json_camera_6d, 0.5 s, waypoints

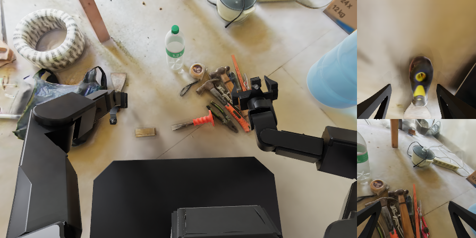R 252 -128 717, -2 -81 58, 95 -19 -24, 99. L -285 -79 964, -4 4 100, -100 3 -4, 65. Camera 951, 3 -24 -97
{"right": {"position": [0.252, -0.128, 0.717], "rotation": [-0.309, -0.551, -0.775, 0.951, -0.194, -0.242], "gripper": 0.099}, "left": {"position": [-0.285, -0.079, 0.964], "rotation": [0.029, 0.999, -0.037, -0.999, 0.027, -0.042], "gripper": 0.065}}

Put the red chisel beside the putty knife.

{"right": {"position": [0.252, -0.128, 0.717], "rotation": [-0.310, -0.552, -0.774, 0.951, -0.194, -0.242], "gripper": 0.099}, "left": {"position": [-0.245, -0.082, 0.899], "rotation": [-0.132, 0.991, -0.016, -0.990, -0.131, 0.042], "gripper": 0.066}}
